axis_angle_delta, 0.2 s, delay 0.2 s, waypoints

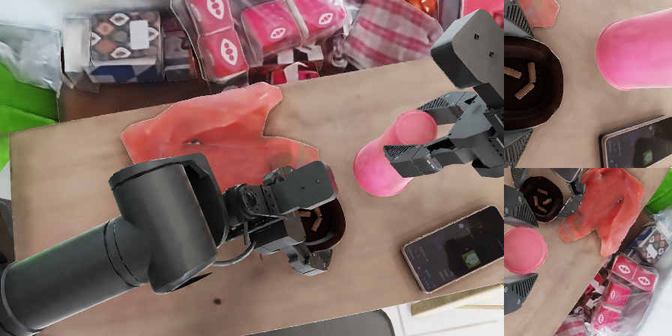R 348 -195 200, 33 27 -91, 64 -77 1, 58. L 295 -92 4, 8 -53 -85, -99 -14 -1, 103. Camera 168 31 782, 28 -4 -96, -16 -99 0

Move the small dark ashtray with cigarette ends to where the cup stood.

right position: -0.1 0.3 0.0; rotation: 0.07 -0.66 0.75 0.2; gripper: 4.2
left position: -0.3 0.8 2.6; rotation: 0.66 0.54 0.52 0.4; gripper: 8.5
